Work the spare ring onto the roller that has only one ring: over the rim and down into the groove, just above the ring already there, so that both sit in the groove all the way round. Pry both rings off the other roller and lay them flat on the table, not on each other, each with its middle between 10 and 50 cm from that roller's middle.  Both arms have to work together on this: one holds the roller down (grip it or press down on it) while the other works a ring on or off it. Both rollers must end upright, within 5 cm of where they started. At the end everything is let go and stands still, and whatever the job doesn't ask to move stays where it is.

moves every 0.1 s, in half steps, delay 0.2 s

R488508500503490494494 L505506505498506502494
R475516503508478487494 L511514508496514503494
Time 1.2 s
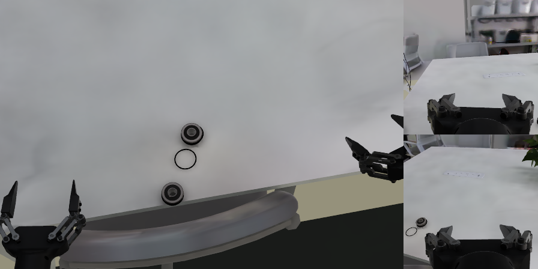C568 R576717343461558572589503546090e656635222 L445716320495527596600502505089e450697158

R459530503511464477488 L516522514491524507488
R445538501514454470488 L518528516489530511488
R433542503517444466488 L519526523488534513488
R427546505517438464488 L525532523486536512488
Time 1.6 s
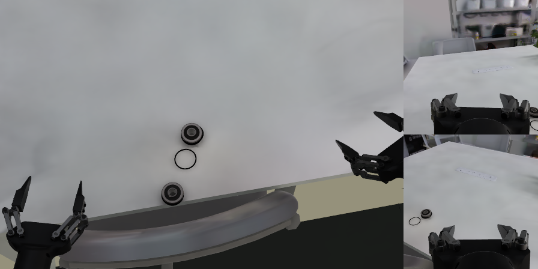C568 R569720344455558568578488562080e656634229 L449719321507531595599505491079e442697161

R427546507519438462488 L527530526486538512488
R423542506521438460488 L527532524487540510488e402486574
R421542504521436460488 L525532525486540512488e407482581
R421540506519436462488 L525534525484540512488
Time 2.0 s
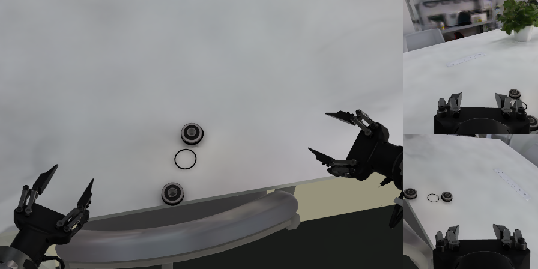C568 R555728345444563554538461584064e654632250 L455725326530542586592510463062e425696173

R422540508519436462488 L525532525486538512488
R420538510521436460488 L523534525486538512488
R420540510521436460488 L525538523486540512488
R420542508521436462488 L523538527486538512488
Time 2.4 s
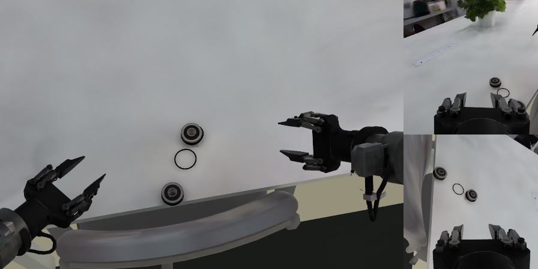C568 R539736346443573537484445582048e646630273 L462732330550553569576512436046e409694191

R418546507521436462488 L523540527484538512488
R419550505521436460488 L523542527486538512488
R419552505521434460488 L525546527486538512488
R419556505521434460488 L527552526484538512488
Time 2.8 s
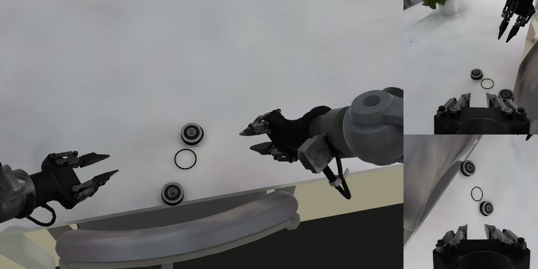C568 R524745348451584525436446555032e628626296 L469740333562564545552510415029e404692213

R427554507519442466488 L521548525487534510488
R433552501516448470488 L517546522489528509489
R451548502513460476490 L512542518491522507492
R458542499511468479494 L510534513491518505494
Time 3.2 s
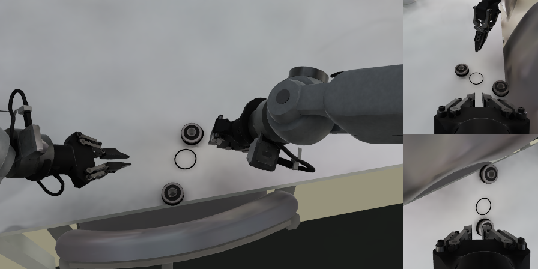C568 R509756349465592519408462513016e602624312 L475749337566572521527504404013e407691235

R474532499508476485500 L505526509493512505495e508482547
R478522497505484491500 L505518509497508504500e500480534
R492512499501492494500 L497512504
R498506498 L498506502
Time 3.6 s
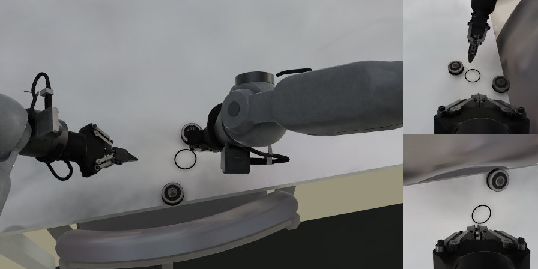C568 R501763349473594519404474491008e586625317 L477755339565575510514500401000e410689246

hold
hold
hold
hold
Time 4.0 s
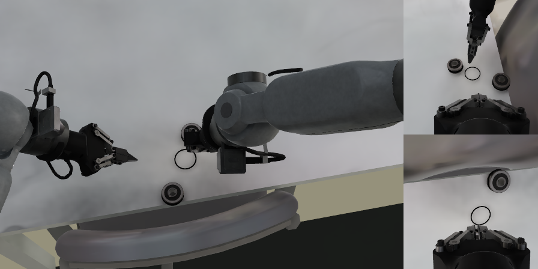C568 R500764349474595519404476489008e584626318 L477756339565576509513500401000e410688247

hold
R503512494
R505526491
R505530491
R505526493
R498518498 Le489486507
R496516499 Le487484506
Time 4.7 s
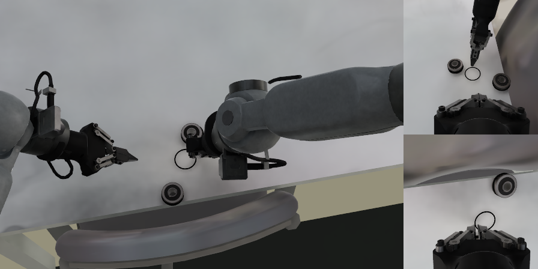C568 R501768348474595518404476489008e583628318 L477756340565576509513500401000e410688248

R496510499 L492502499
R500500500 L500500500
R500500500 L500500500
R502494500
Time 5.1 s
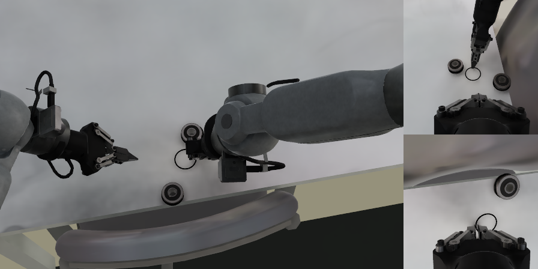C568 R501770348474595519404476489007e582629318 L477756340564576509513501401000e409686248

R502494500
R500494500500500500495
R500496500500500500495
hold
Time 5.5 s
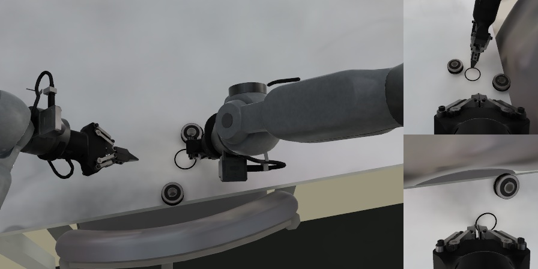C568 R501770348474595519404476488005e583629318 L477756340565576509513500401000e409686248

hold
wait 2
R502496500
R502492500500502502500
R503472492501502496500
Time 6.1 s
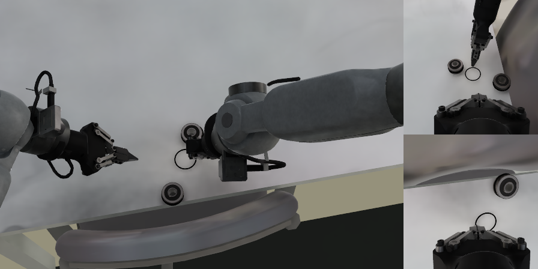C568 R501769348474595519404476488000e583628318 L477756340565576509513500401000e409686248

R504454484503500490500
R493454463504498486500 L512500473
R487466442502498484500 L525502449e477498463
R484478439502498488500 L530504443e478498465
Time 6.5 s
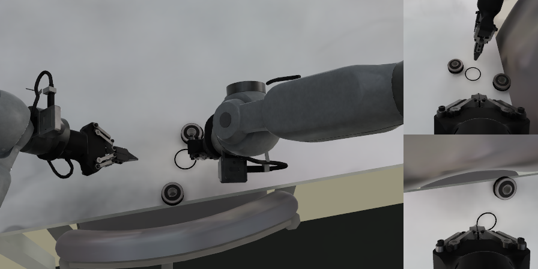C568 R504764345480596520402482490000e582624318 L477756339564576509514501401000e408686247

R480486451501498490500 L529502451
R483490461501498492500 L526502459
R480492467501498494500 L523502463
R487494474501498494500e488512502 L518502470
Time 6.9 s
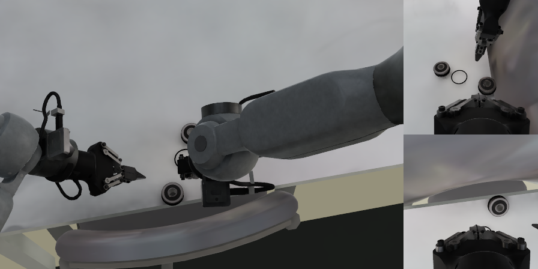C568 R502760335489597521401491490000e577620318 L482757330564576509514501401000e404686241

R486494480e496516501 L515500476
R488498480500500498500 L513500481
R494500487 L508500487
R487504490501498496500 L507504493
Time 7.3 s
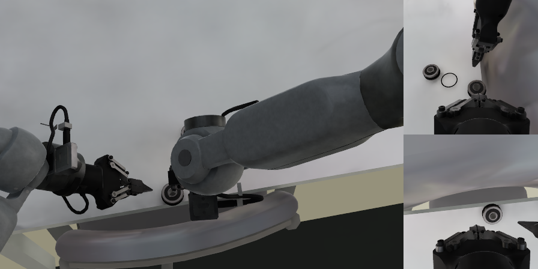C568 R500759330493597521401495489000e574621319 L485757325564576509514501401000e403686237

R487506494e490524503 L506506497
R482508498501500496500e492530503 L508508497
R484510496 L508508497
R486506498 L506506497
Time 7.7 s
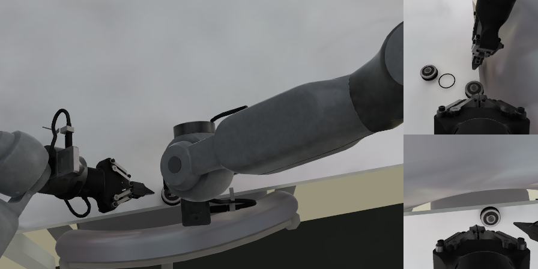C568 R498759329496597522401498489000e572623319 L485757324564576509514501401000e403687236

R494502499 L506502499
L506502499
L504502499
hold
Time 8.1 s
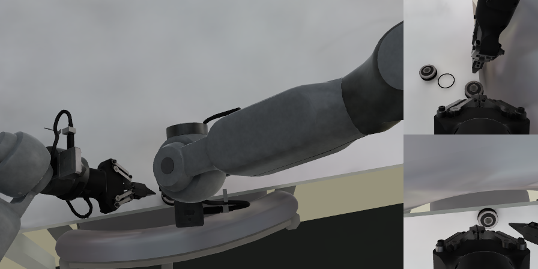C568 R497760329496598522401499489000e571625319 L486758324565576509514501401000e403687237

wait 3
R509504527500500502509
R517506553499500508509
R530508566501502510507
R533508559499502508500
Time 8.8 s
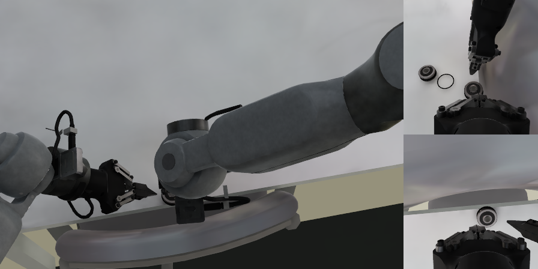C568 R497761331494598521401497488003e572625319 L486758323565576509513500401000e404687237

R525506544
R517506537499502508500
R510508530499502510500e537514495
R519512527499504508500
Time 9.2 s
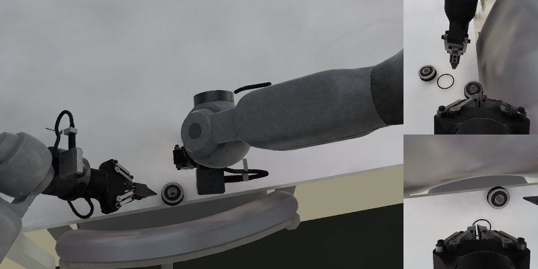C568 R500762341488597520401491488006e579626319 L486758323565576509513500401000e404687237

R510508519499502508500
R510506515499500506500
R509504511
R505510505499502508500
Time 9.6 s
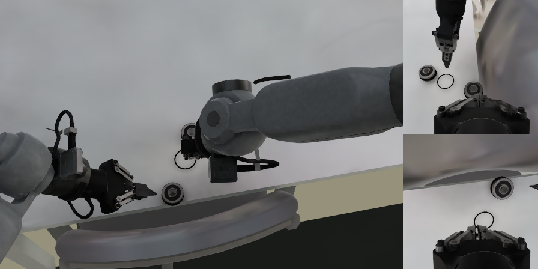C568 R502763346482596520402484489006e585628318 L486758323565576509513500401000e404687237

R500514502498500512500
R504518503496502512500
R506514503497502508500
R506508501
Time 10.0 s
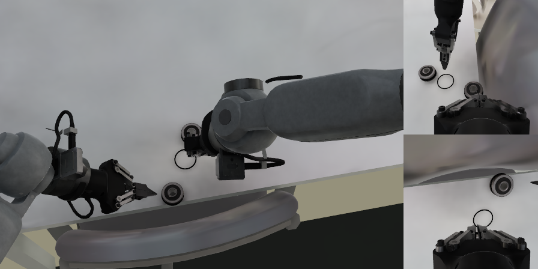C568 R501765347476595520403478488006e588630317 L486758323565576509513500401000e404687237

R504502499
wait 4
R498512498
R494524497
R496524497
